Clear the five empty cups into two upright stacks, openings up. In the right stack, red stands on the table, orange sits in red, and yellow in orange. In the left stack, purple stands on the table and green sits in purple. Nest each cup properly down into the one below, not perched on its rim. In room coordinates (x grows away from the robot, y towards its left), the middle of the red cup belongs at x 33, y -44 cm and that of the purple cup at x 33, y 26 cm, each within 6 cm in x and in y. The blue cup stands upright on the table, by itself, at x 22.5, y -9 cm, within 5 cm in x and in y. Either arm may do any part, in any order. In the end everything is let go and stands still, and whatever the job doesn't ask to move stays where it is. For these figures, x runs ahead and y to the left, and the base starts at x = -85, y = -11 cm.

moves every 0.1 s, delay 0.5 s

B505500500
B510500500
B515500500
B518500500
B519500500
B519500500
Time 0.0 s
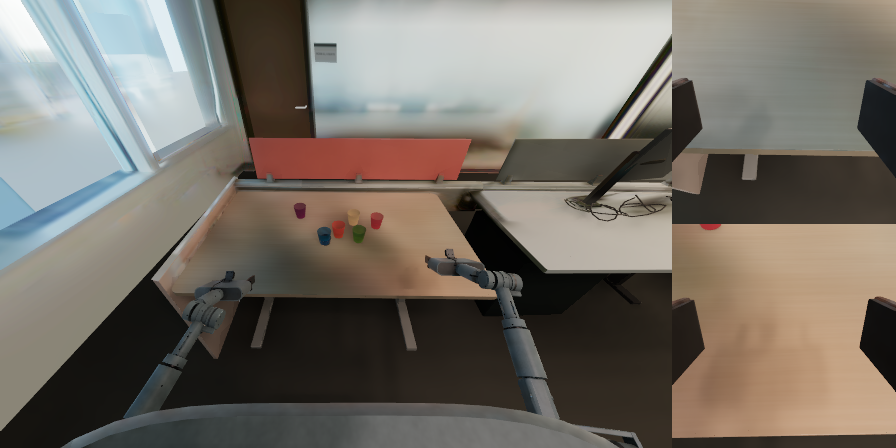C538 R606673413503560580600500496087e607647266 L403686400503560580600497498088e393651251 E500539

B519500500
B519500500
B520500500
B520500500
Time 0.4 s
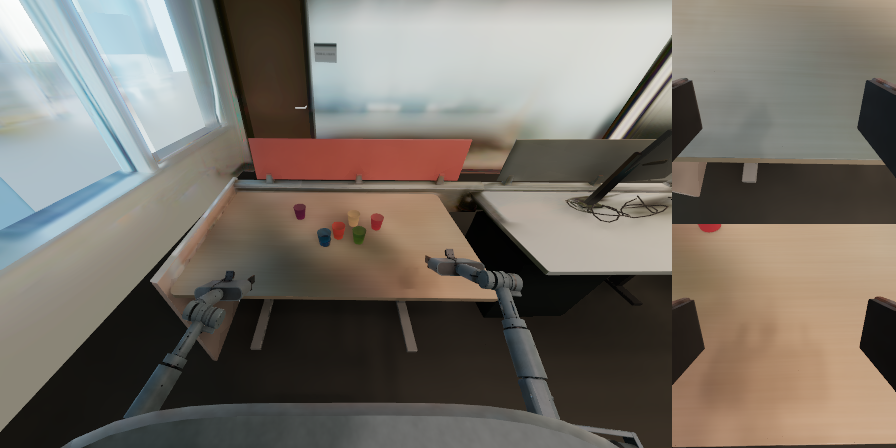C539 R608679412502560580600500498087e612653264 L405693395501560580600497500088e398658245 E500539

B520500500
B520500500
B519500500
B519500500
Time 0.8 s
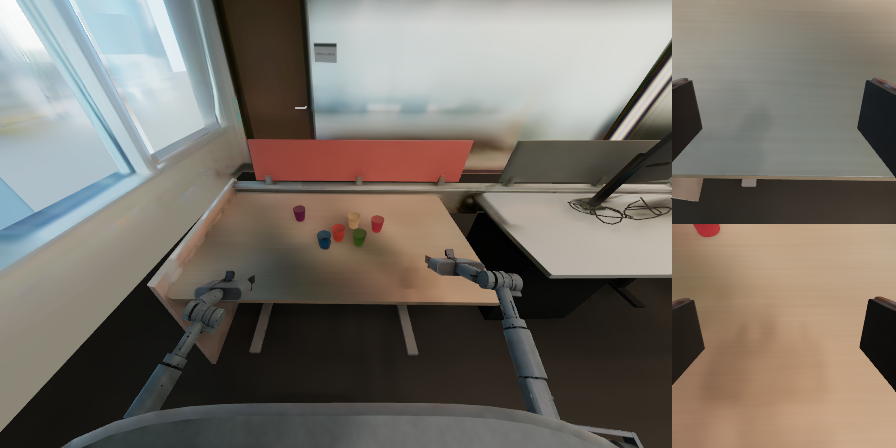C538 R608674415502560580600499498087e611648268 L406687399502560580600497500088e398652250 E500539

B519500500
B519500500
B520500500
B520500500
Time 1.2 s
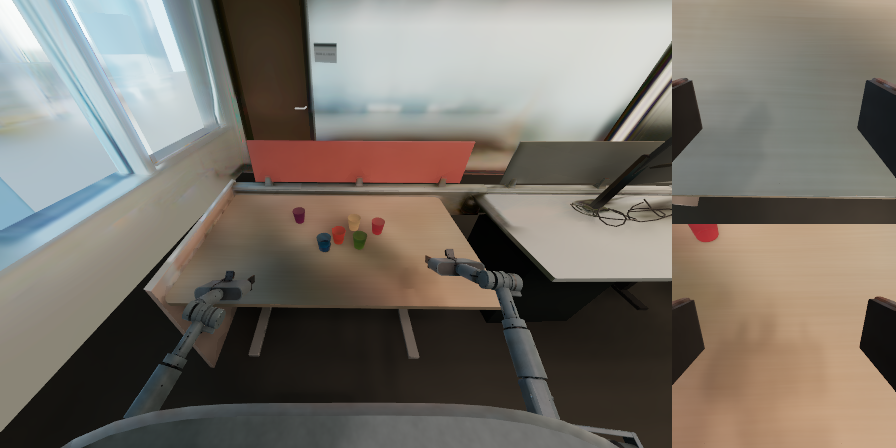C538 R606674414502560580600499498087e609649266 L403688398502560580600497500088e395653248 E500539

B520500500
B520500500
B519500500
B519500500
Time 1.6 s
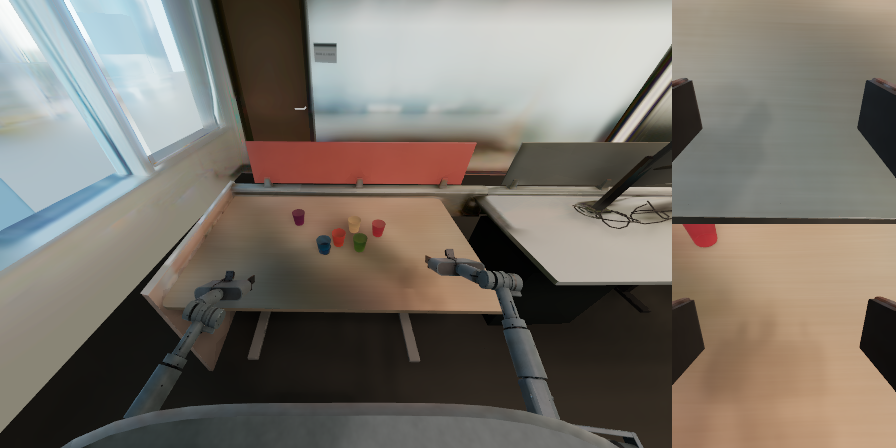C539 R609677409502560580600499498087e612651262 L406690393502560580600497500088e398656243 E500539

B519500500
B519500500
B519500500
B520500500
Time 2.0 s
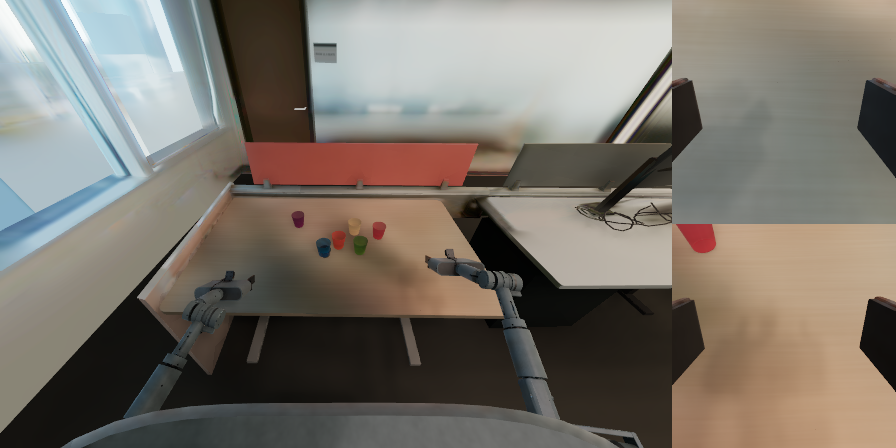C539 R606676414503560580600499496087e607650266 L403689400503560580600497499088e394654250 E500539

B520500500
B520500500
B520500500
B519500500
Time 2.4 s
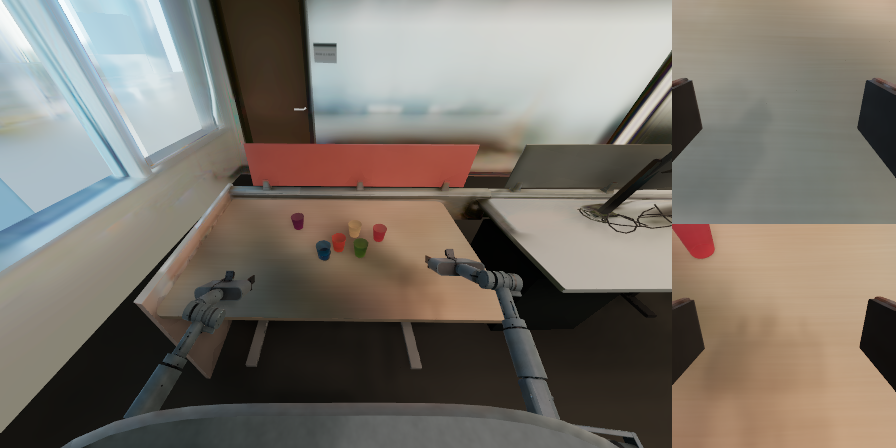C539 R609679411502560580600499498087e611654264 L406693395502560580600497500088e398658246 E500539

B519500500
B519500500
B519500500
B519500500
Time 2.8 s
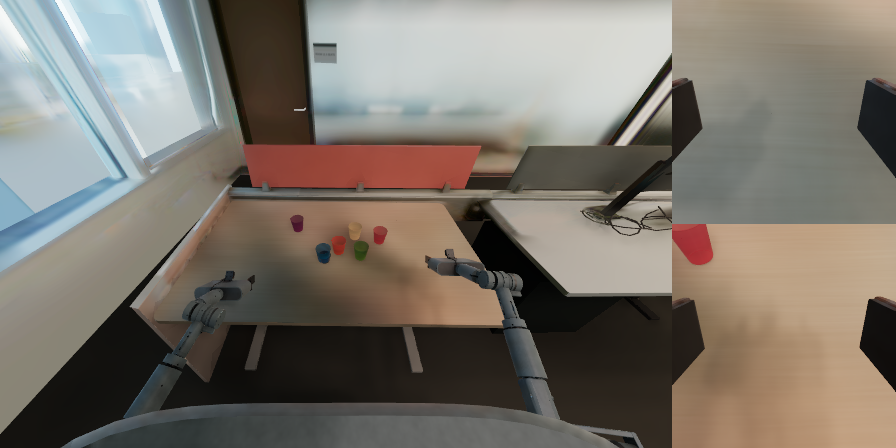C538 R605676413504560580600499496087e605650265 L402689400503560580600497498088e391654251 E500539

B520500500
B520500500
B520500500
B520500500
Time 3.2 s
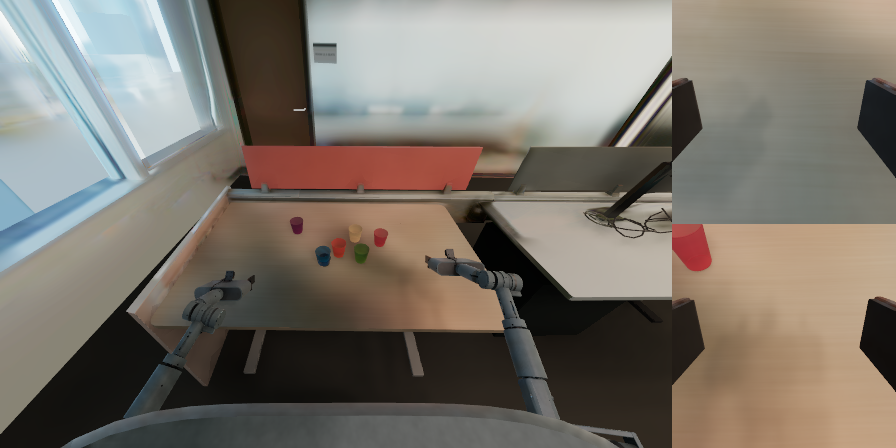C539 R608677413503560580600499497087e610651265 L405690397502560580600497500088e397655247 E500539

B519500500
B519500500
B519500500
B519500500
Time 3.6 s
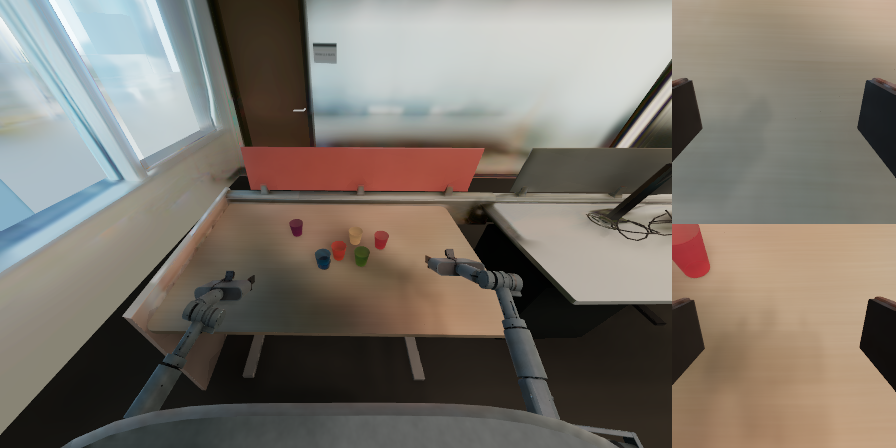C538 R611673416501560580600499499087e615647268 L408686397501560580600497501088e403652247 E500539

B519500500
B520500500
B520500500
B520500500
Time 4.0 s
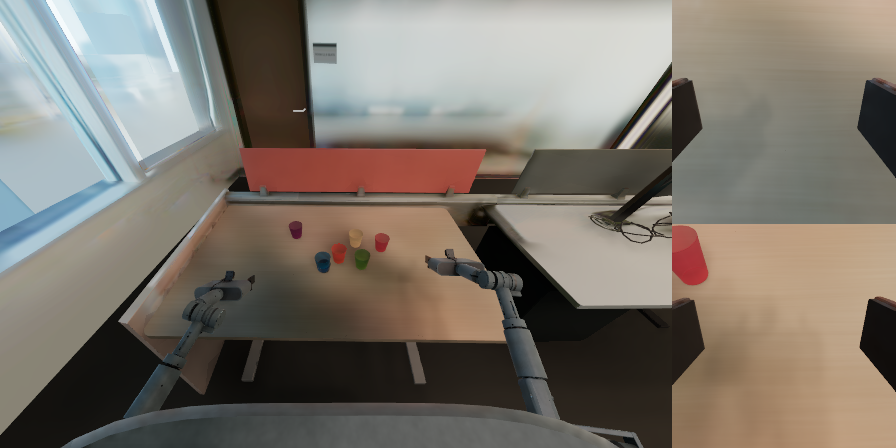C539 R612672415501560580600499499087e616646267 L409686396501560580600497501088e403651246 E500539

B520500500
B519500500
B519500500
B519500500
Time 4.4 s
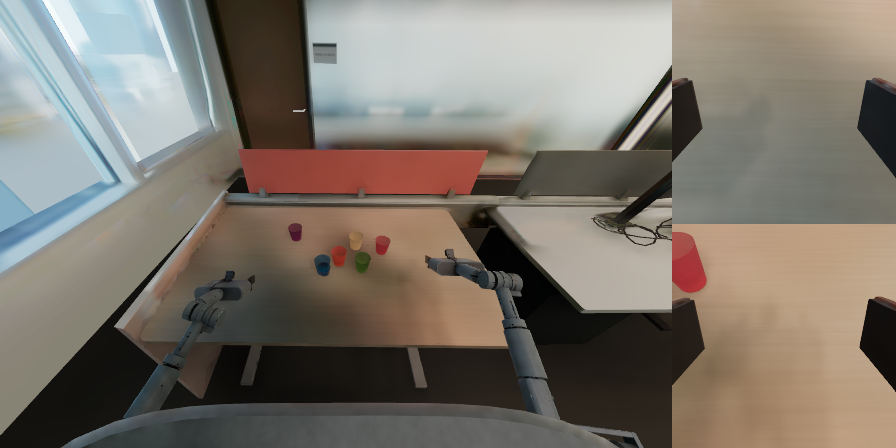C539 R605680414502560580600499498087e608654266 L402693397501560580600497500088e395658247 E500539

B519500500
B519500500
B520500500
B520500500
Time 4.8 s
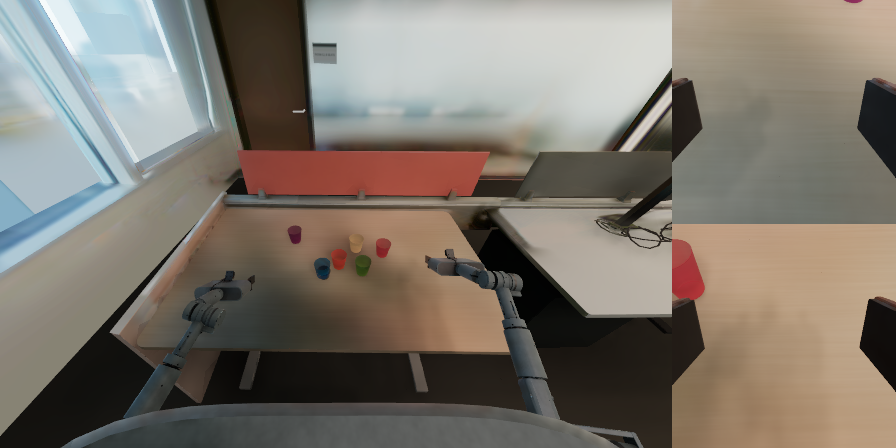C538 R607676412503560580600499497087e608651264 L404690397502560580600497499088e395655247 E500539

B520500500
B520500500
B519500500
B519500500
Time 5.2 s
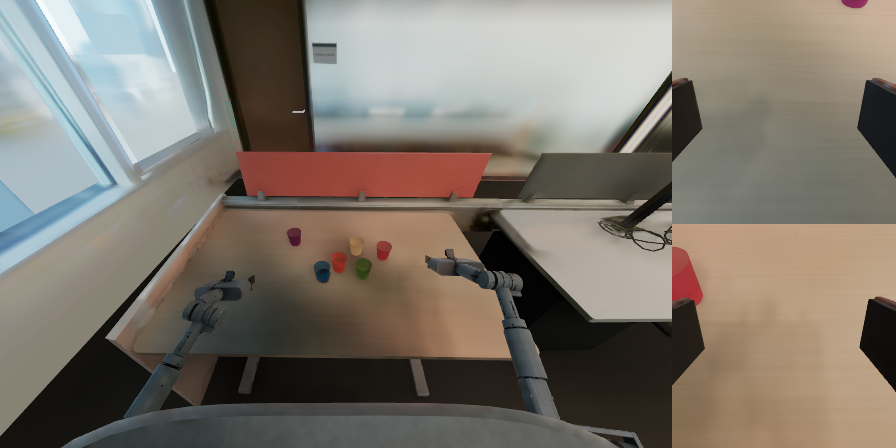C538 R609675416502560580600499497087e611649268 L406688400502560580600497500088e398653250 E500539

B519500500
B519500500
B519500500
B520500500
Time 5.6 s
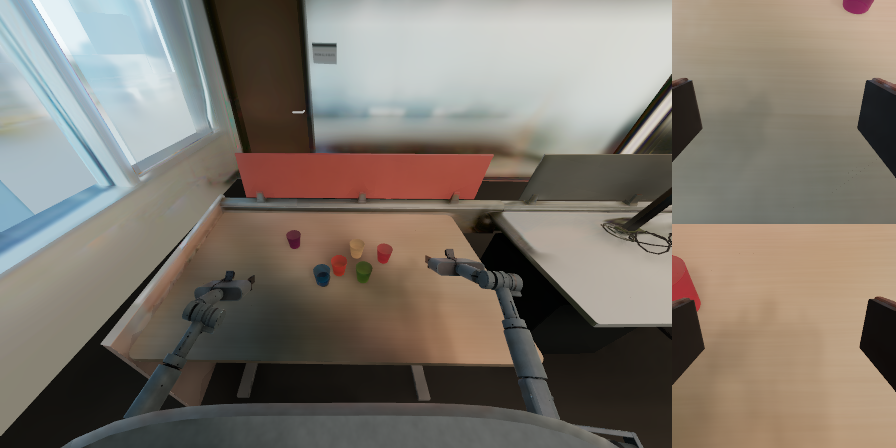C538 R607674420502560580600499498087e609648272 L404687404502560580600497500088e396653254 E500539

B520500500
B520500500
B520500500
B519500500
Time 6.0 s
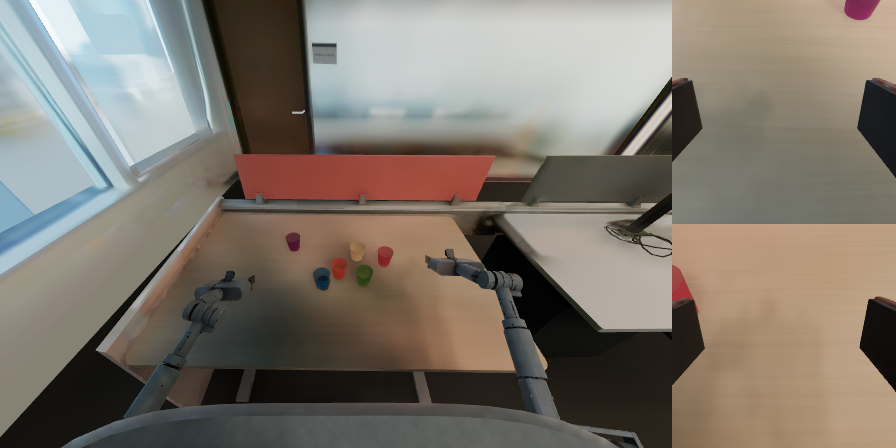C539 R608677411503560580600499497087e609651264 L405691397502560580600497499088e396656247 E500539

B519500500
B519500500
B519500500
B519500500
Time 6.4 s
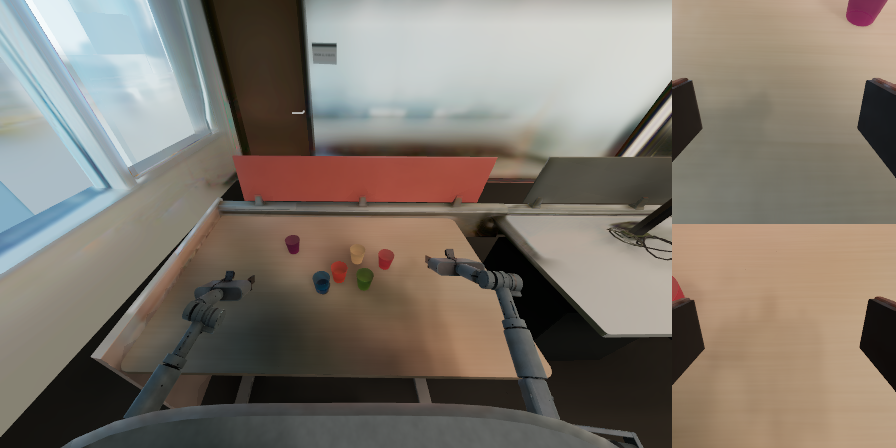C538 R606673415503560580600499497087e607647268 L403686401502560580600497499088e394652251 E500539

B520500500
B520500500
B520500500
B520500500
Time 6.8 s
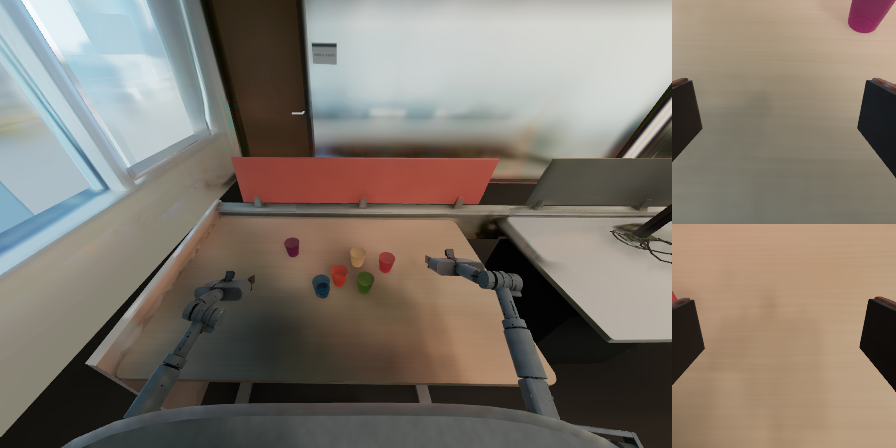C538 R604673413503560580600499496087e605647265 L401686399503560580600497499088e392651250 E500539

B519500500
B519500500
B519500500
B519500500
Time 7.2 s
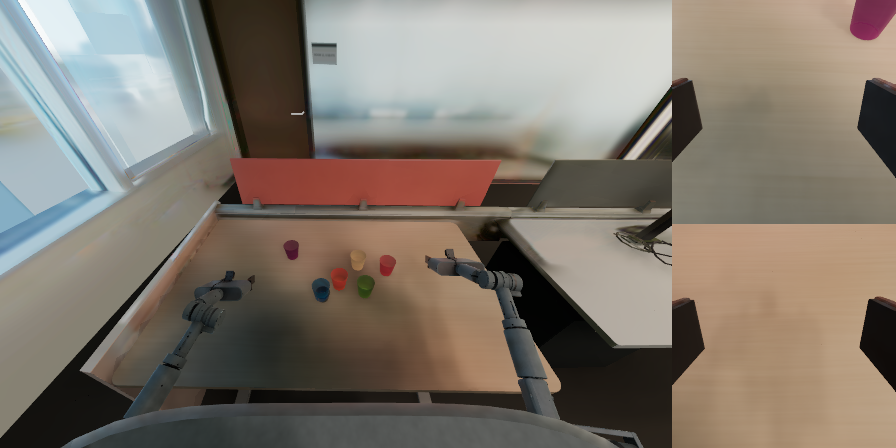C539 R608676413502560580600499498087e611651265 L405690396501560580600497501088e398655246 E500539

B520500500
B520500500
B520500500
B519500500
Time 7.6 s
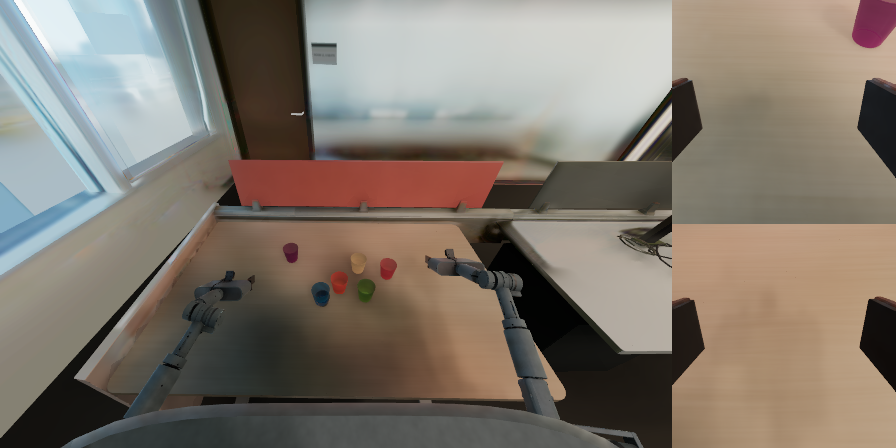C539 R606680416502560580600499498087e610654269 L403694399501560580600497500088e397659250 E500539

B519500500
B514500500
B509500500
B505500500
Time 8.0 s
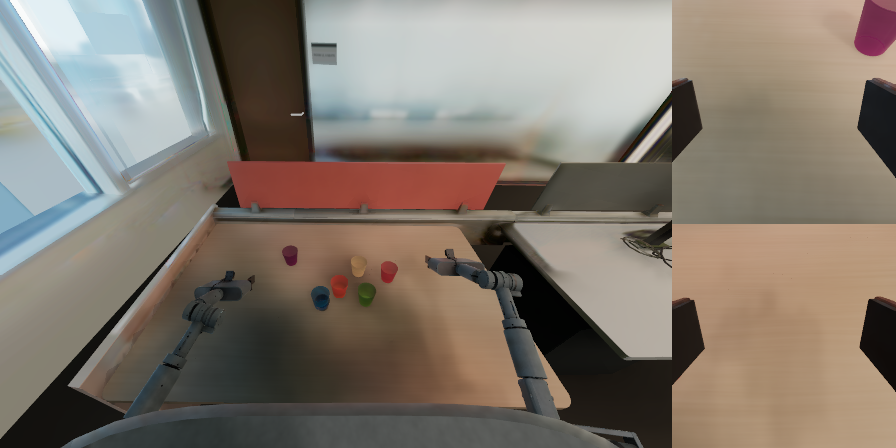C538 R606674412504560580600499495087e606648264 L403687401503560580600497498088e392652251 E500539

hold
hold
hold
hold
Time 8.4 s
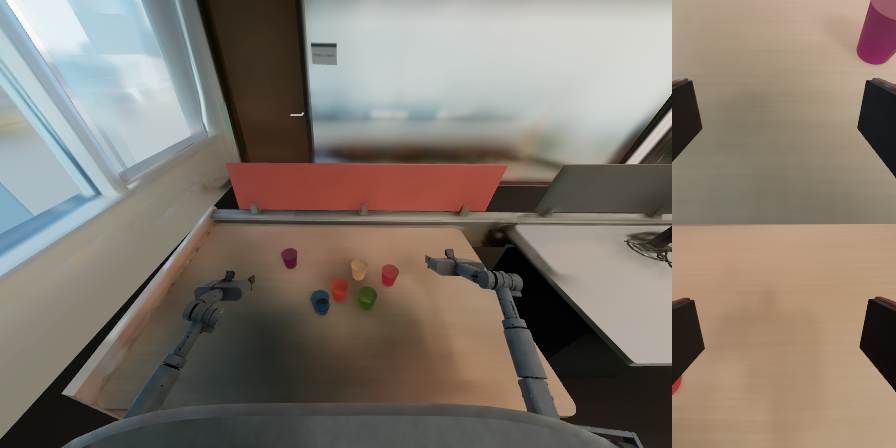C538 R605673416503560580600499497087e608647268 L403686401502560580600497500088e395652251 E500539

R495501498 L505499504
R489502496 L510499508
R475504491497496500500 L521496516498504501500
R464506487495493500500 L531493523496506501500
R455506482493488499500 L540488531493511502500
R448507478490483498500 L546486535490516504500
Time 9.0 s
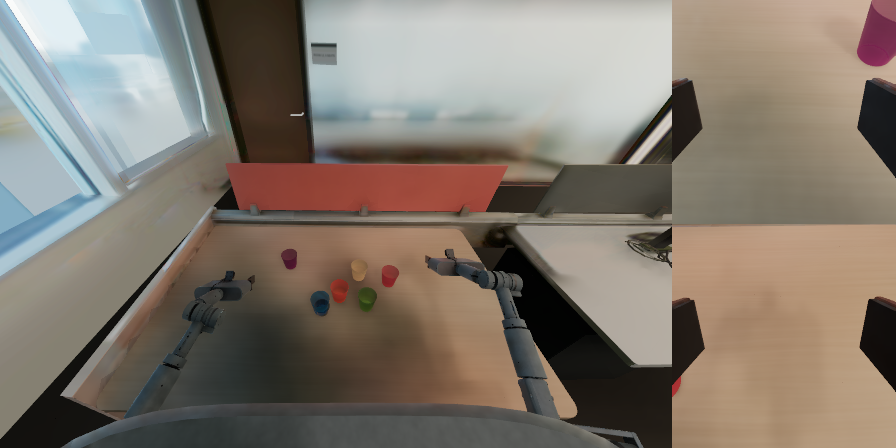C538 R605673416503560580600499497087e607647268 L403686400502560580600498500088e395652252 E500539

R447509480490484499500 L546484539491516504500
R447508483490485499500 L546487539491514503500
R455511491494490499500 L535494535495509502500
R465512501498496500500 L526499531499504500500
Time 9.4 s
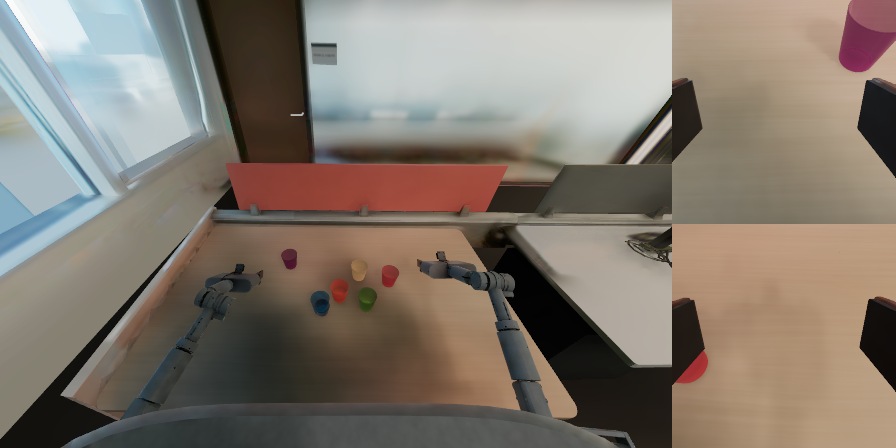C538 R590676409495567574600499508087e605648268 L416685409509567574599498490088e396648266 E500539

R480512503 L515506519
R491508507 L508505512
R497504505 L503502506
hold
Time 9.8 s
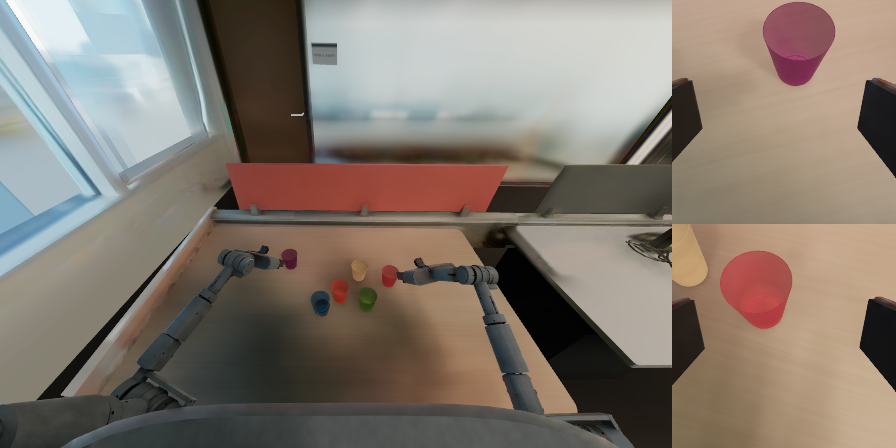C538 R569680403481576563596499529087e602647271 L434681425519575563595501470088e396638290 E500539

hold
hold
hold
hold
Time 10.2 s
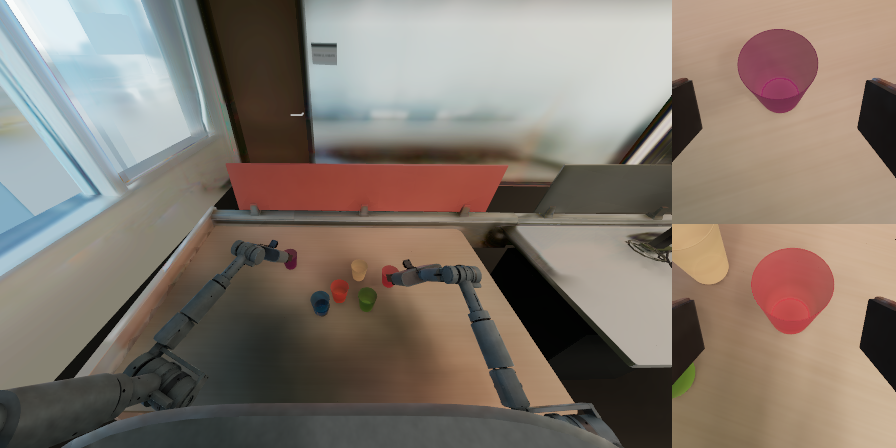C538 R563685404481577561595500530087e599647274 L438684430520576561595500469088e399634298 E500539

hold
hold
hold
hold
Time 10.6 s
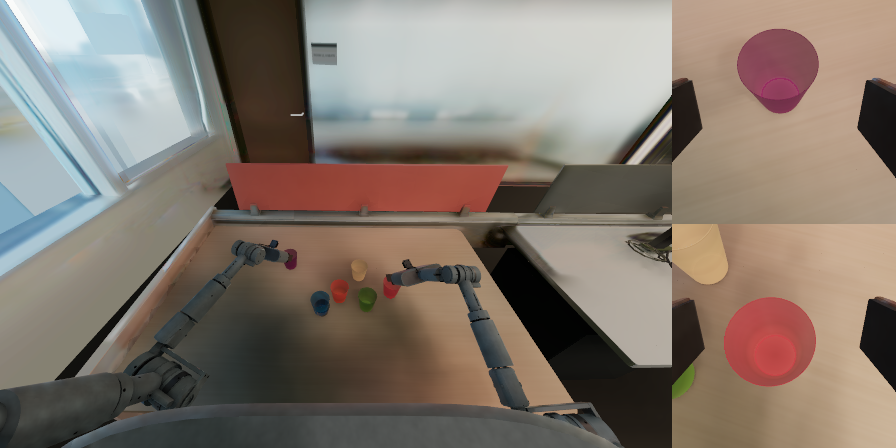C538 R563685404481577561595500530087e599646274 L438684430520576562595500469088e399633298 E500539

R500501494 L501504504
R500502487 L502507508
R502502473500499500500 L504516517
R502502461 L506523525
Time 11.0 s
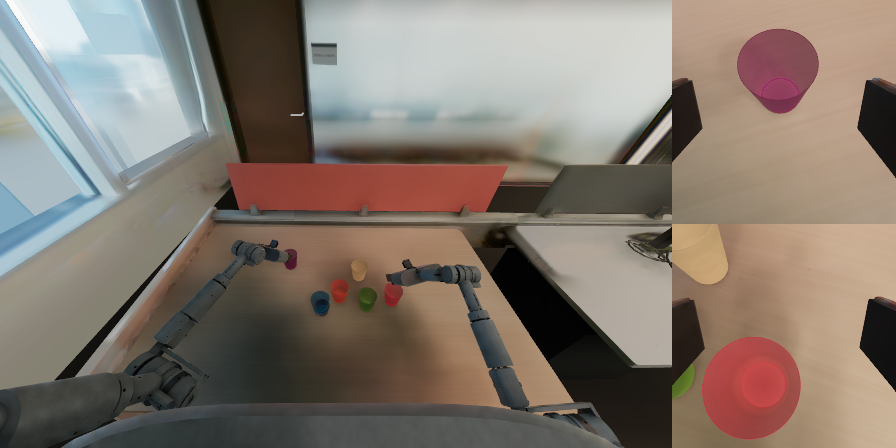C538 R563685404481577561595500530087e599647273 L438684430520576562595500469088e399633298 E500539

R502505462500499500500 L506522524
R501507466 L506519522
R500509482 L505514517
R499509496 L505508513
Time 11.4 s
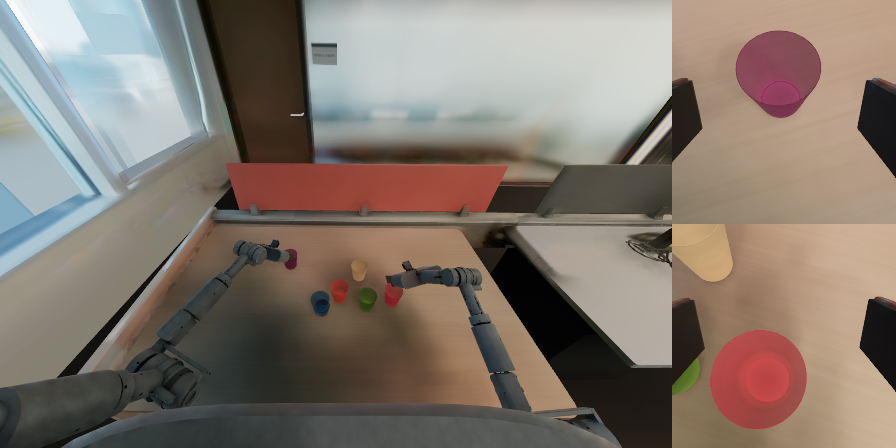C538 R562684400480576561595500531087e599648270 L439687433520576562595500469088e400631300 E500539

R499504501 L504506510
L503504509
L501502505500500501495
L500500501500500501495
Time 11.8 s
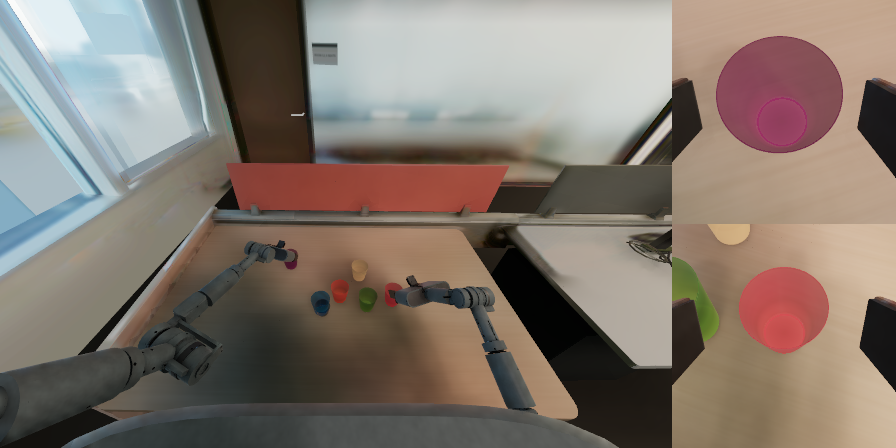C538 R563688385479577561595500533087e602651257 L442697444520576561595501468088e406622311 E500539

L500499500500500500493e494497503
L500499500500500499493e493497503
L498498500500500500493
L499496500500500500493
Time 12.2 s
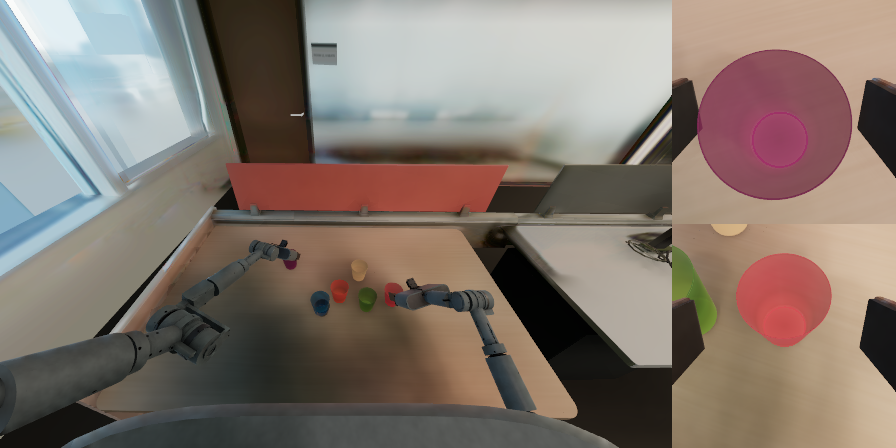C538 R563688385479577561595500532087e602651256 L443699447520576562595501469085e409616316 E500539

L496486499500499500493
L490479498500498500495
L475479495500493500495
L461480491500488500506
